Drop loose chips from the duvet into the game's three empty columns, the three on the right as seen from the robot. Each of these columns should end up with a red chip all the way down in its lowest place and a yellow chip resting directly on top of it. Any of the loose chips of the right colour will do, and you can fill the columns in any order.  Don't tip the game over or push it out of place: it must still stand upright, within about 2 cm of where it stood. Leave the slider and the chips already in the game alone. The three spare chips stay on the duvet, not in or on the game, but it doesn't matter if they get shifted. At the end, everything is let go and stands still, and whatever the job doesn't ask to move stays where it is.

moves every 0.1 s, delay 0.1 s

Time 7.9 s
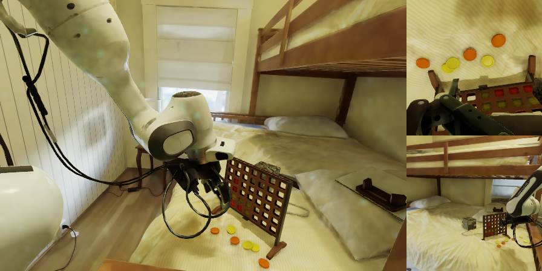C517 R516595380529594517449500586088e428464312

hold
hold
hold
hold
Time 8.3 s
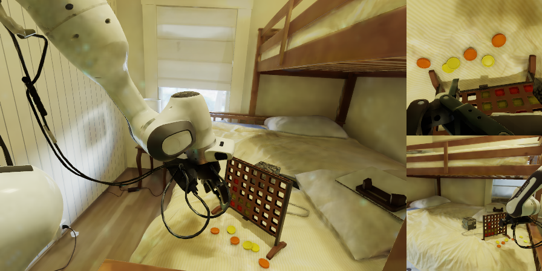C517 R516595380529594517450500586088e427465313

hold
R504504501500501498494
R508507501500503496494
R518518502499506491480
R527529502498508487485
R524527501497507489487
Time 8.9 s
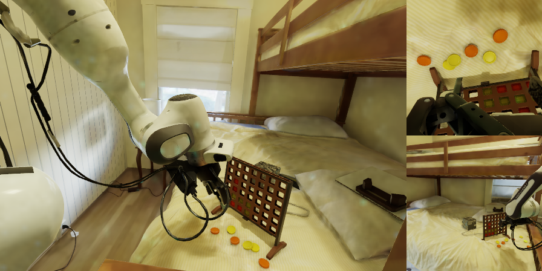C517 R518597381534592518452501588075e427466316

R524534502497507489486
R524538505497506490488
R523540507498506491490
R523544506498506492491
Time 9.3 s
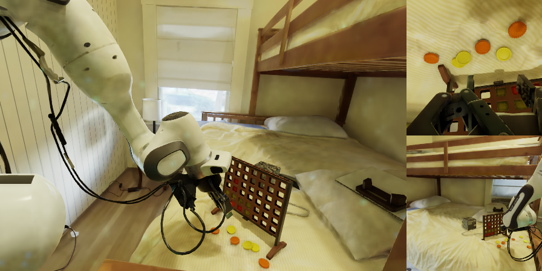C517 R523606380545588513459508591055e426474328

R522544507499505492492
R520542507499504493493
R516533507500503496500
R514528507500502497500
